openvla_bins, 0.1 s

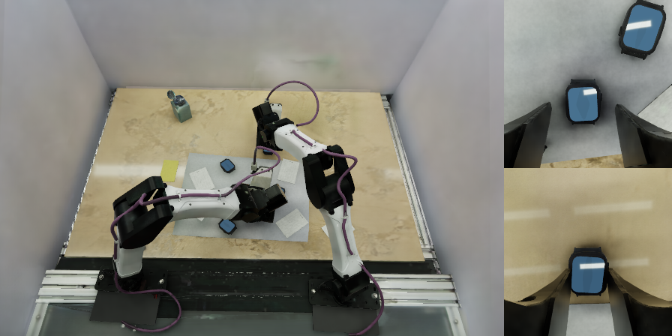R 62 -81 1141, 3 -7 100, 100 8 -3, 41. L 10 132 995, 9 -8 99, 98 17 -8, 69. Camera 966, 2 -50 -86

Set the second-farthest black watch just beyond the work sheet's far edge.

128 128 128 128 128 128 105 127 129 130 128 128 128 205
